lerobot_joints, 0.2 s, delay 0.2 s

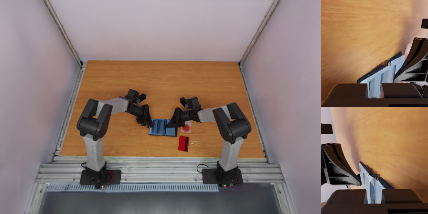R joints 21 111 49 8 -52 43, 267 -38 21, 5 86 -51, -5 -51 -86, 0. L joints -21 116 65 -23 48 -24, 276 52 20, -8 -76 -64, -4 -64 76, 0. Camera -141 14 947, 50 -1 -86, -1 -100 1
{"right_j1.pos": 21.4, "right_j2.pos": 111.2, "right_j3.pos": 48.8, "right_j4.pos": 7.7, "right_j5.pos": -51.6, "right_j6.pos": 43.5, "right_grip.pos": 1, "left_j1.pos": -20.9, "left_j2.pos": 115.6, "left_j3.pos": 65.5, "left_j4.pos": -23.1, "left_j5.pos": 47.7, "left_j6.pos": -24.0, "left_grip.pos": 0}

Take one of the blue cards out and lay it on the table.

{"right_j1.pos": 21.9, "right_j2.pos": 111.2, "right_j3.pos": 49.5, "right_j4.pos": 7.2, "right_j5.pos": -51.2, "right_j6.pos": 44.1, "right_grip.pos": 21, "left_j1.pos": -20.0, "left_j2.pos": 116.5, "left_j3.pos": 63.5, "left_j4.pos": -23.3, "left_j5.pos": 42.9, "left_j6.pos": -22.0, "left_grip.pos": 0}
